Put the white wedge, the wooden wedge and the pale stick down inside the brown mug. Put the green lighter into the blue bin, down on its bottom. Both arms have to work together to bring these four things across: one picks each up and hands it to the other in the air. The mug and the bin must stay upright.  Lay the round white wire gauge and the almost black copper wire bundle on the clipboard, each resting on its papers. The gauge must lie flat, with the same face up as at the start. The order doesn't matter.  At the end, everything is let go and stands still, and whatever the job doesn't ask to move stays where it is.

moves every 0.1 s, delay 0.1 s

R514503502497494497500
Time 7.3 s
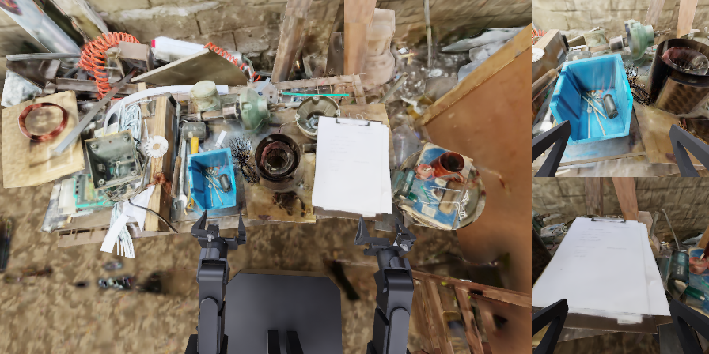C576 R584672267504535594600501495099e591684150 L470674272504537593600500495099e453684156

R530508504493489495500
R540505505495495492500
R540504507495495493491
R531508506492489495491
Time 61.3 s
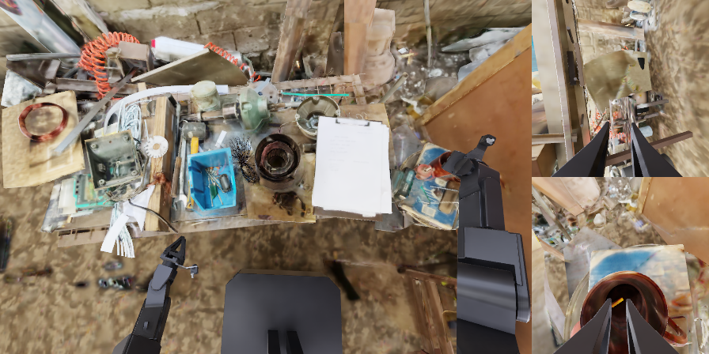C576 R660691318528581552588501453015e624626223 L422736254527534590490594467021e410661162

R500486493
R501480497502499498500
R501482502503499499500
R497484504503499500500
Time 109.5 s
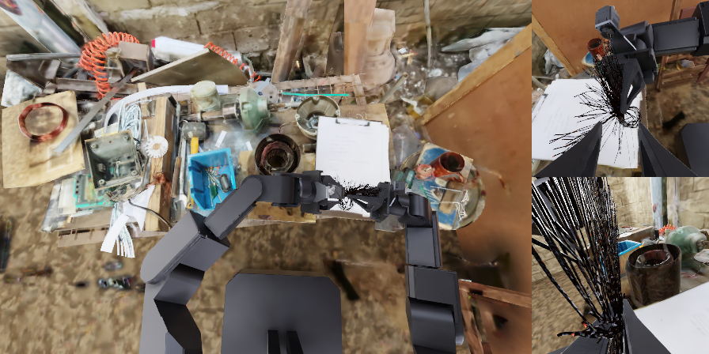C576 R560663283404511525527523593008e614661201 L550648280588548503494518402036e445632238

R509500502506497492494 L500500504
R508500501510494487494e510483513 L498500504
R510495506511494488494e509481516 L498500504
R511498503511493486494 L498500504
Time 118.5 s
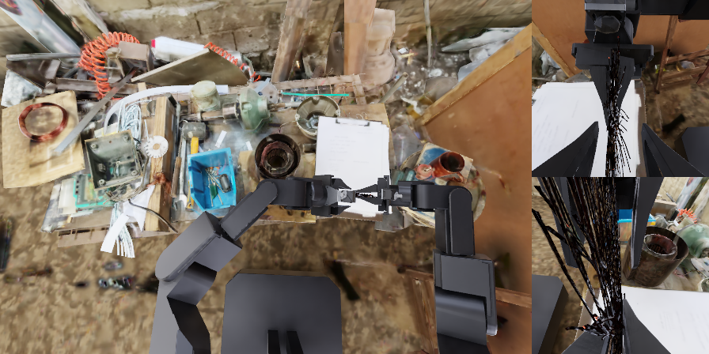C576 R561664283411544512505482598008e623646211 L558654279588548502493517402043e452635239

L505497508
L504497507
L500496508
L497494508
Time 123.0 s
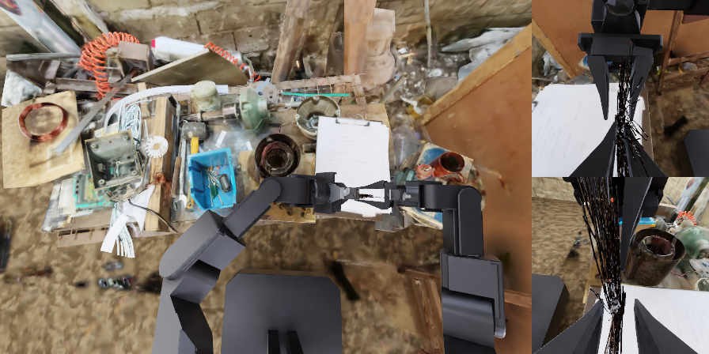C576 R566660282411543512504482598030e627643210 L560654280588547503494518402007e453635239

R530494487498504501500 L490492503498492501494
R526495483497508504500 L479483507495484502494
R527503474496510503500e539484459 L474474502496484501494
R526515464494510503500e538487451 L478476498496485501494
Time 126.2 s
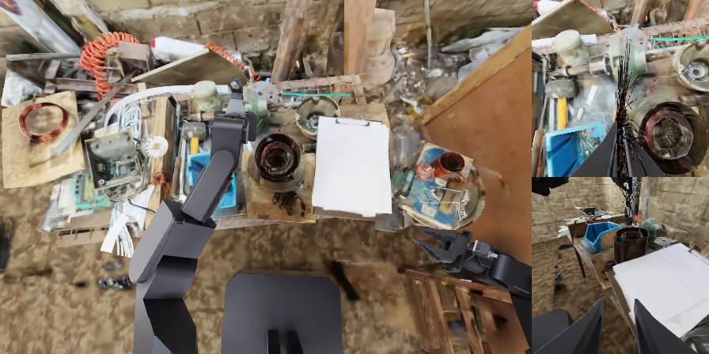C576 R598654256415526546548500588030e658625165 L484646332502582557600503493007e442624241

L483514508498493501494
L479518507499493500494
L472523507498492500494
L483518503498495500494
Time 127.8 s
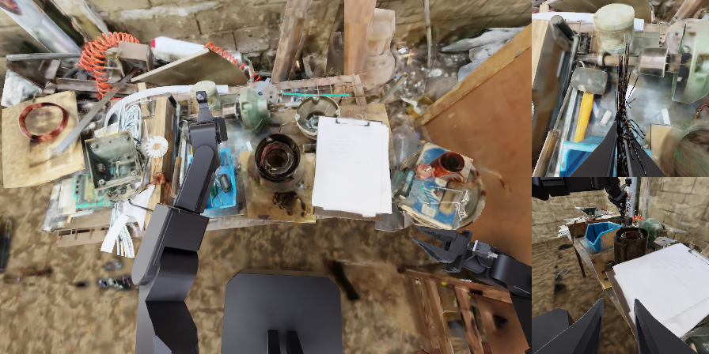C576 R598654256415526546548500588030e658625165 L458670338487583554599506515007e441628239

L494516495
L496513496
L497513496
L496514495
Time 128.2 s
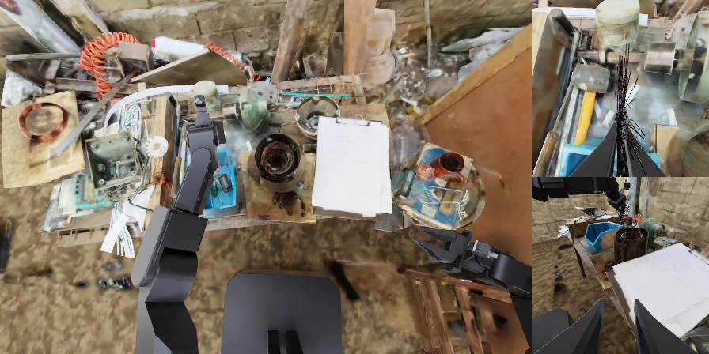C576 R598654256415526546548500588030e658625165 L456673337486583554599506515007e440629238

L495514495
L496511496
L498508496
L500506497
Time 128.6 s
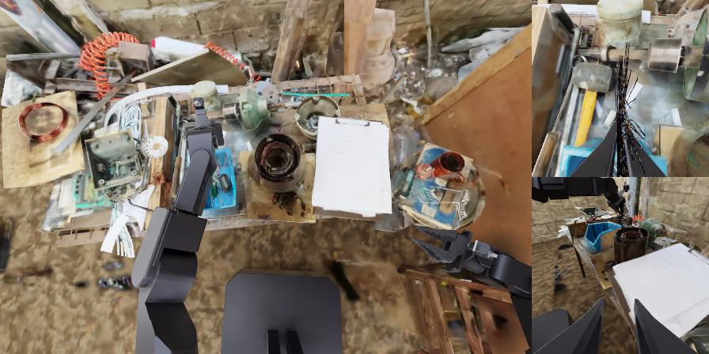C576 R598654256415526546548500588030e658625165 L455676337486583554599506515007e440630237

L500506497
L500506497
L500506497
L500506497
L500503498
hold
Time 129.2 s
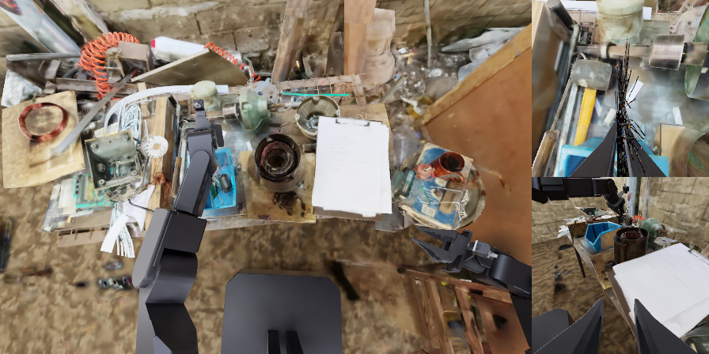C576 R598654256415526546548500588030e658625165 L455677336487584553599506516007e440631237

hold
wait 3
L492504500502502500494
L483508499503504500494
L474511495503504501494
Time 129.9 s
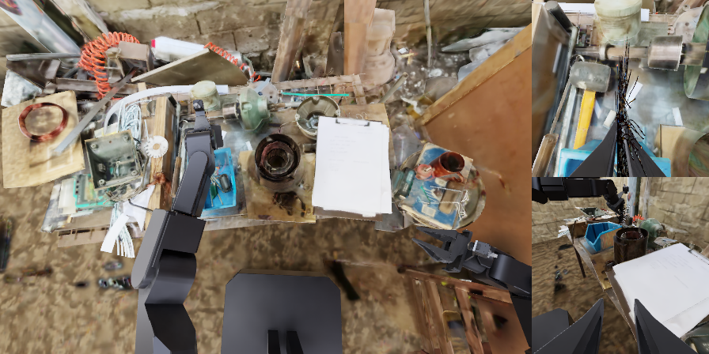C576 R598654256415526546548500588030e658625165 L453678336489583555599505513007e438631236

L474509496504505501494
L481507497503506500494
L486504499503505500494
L488503499503503500494
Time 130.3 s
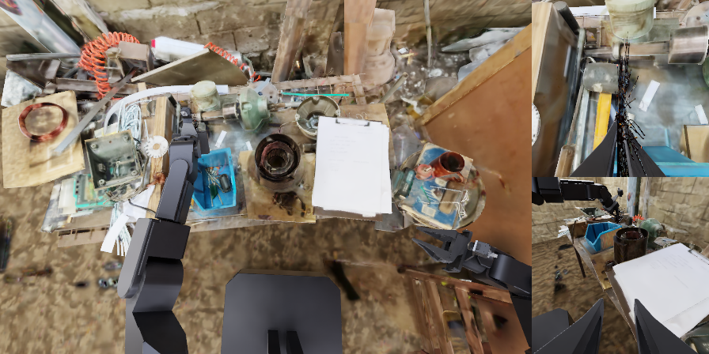C576 R598654256415526546548500588030e658625165 L444682335492580559600505506007e431633231

L493503499
L495506499
L498506500501502500494
L497508499
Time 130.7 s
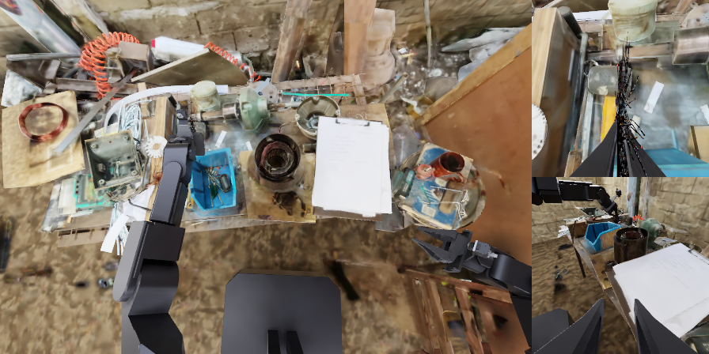C576 R598654256415526546548500588030e658625165 L441683335494578562600505503007e429634230

L496507498
L496507499
L499507500
L500508500
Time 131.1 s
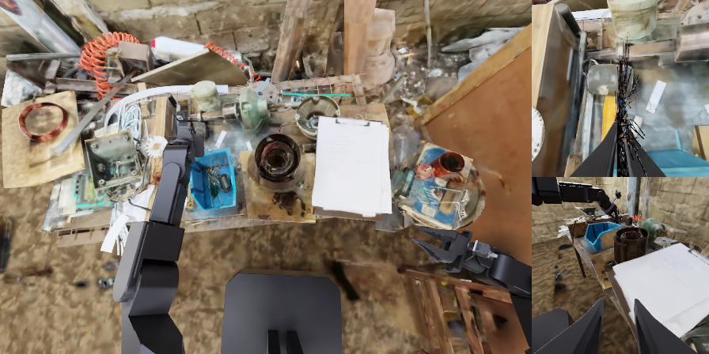C576 R598654256415526546548500588030e658625165 L440685335495578562600505502007e429634230

L502507500
L502505500
L503503500
L503502500
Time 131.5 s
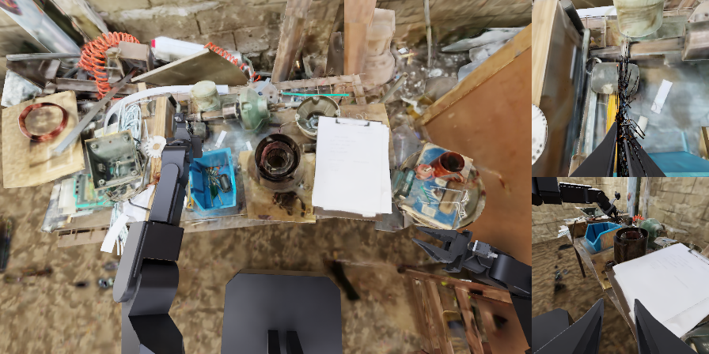C576 R598654256415526546548500588030e658625165 L438687335494578562600506503007e429634230

L504501500
L504502500
L504501500
L504501500
L503501500
L503501500
hold
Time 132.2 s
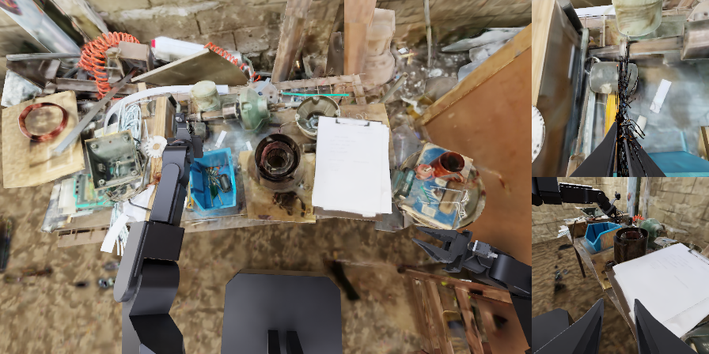C576 R598654256415526546548500588030e658625165 L439687335494578562600505503007e429634230

hold
L500502500
L500503500
L499504499
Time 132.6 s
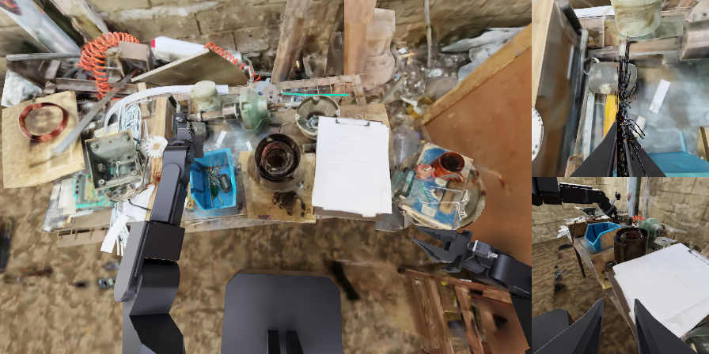C576 R598654256415526546548500588030e658625165 L439687335494578562600505503007e429634230

L499505499499501501494
L499505499
L498503499
L498502499
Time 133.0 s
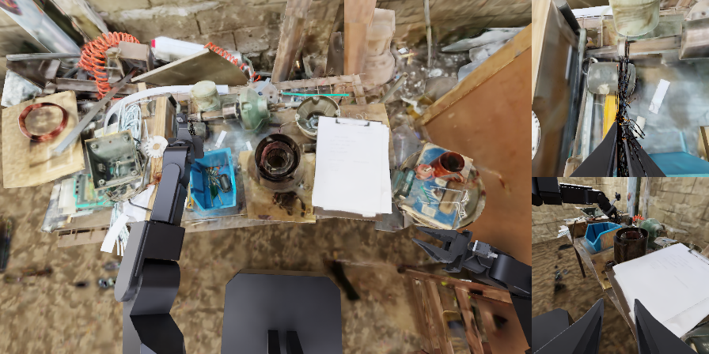C576 R598654256415526546548500588030e658625165 L440688335495578562600505502007e430634230

L498502499
L499502500
L499502500
L498502499
L499502499
L499501499
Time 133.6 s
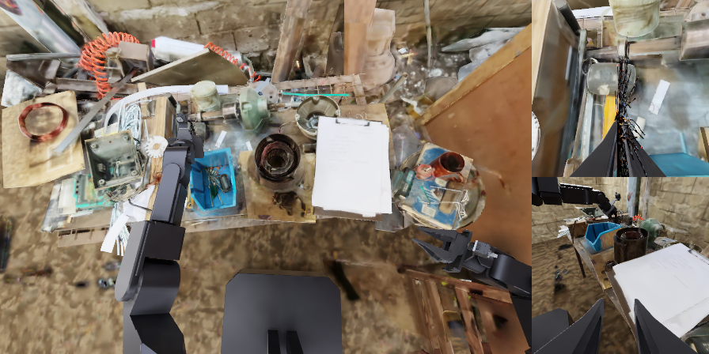C576 R598654256415526546548500588030e658625165 L440688335495578563600505502007e430634230

L499502499
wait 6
L501498500
L502495500
L508495501
L514495503
L518495504
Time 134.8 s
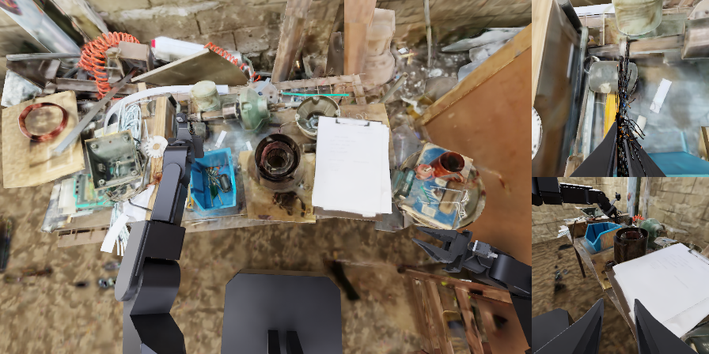C576 R598654256415526546548500588030e658625165 L439688335493579561600506503007e430634230

L522495505
L524495505
L523495504
L522495504
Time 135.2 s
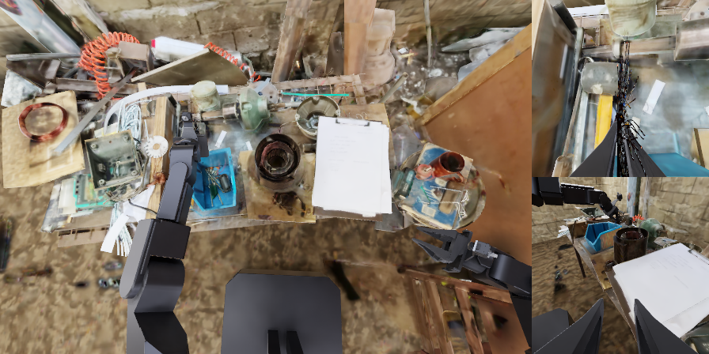C576 R598654256415526546548500588030e658625165 L444687336493579561600506504007e432635231

L522495503
L523495503500502499494
L523495503
L523495504
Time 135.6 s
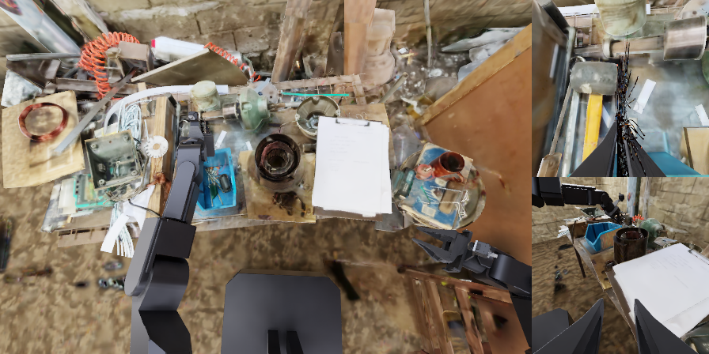C576 R598654256415526546548500588030e658625165 L449687336493579561600506504007e435635232

L521495503
L521495503501501500494
L522495503
L524494503
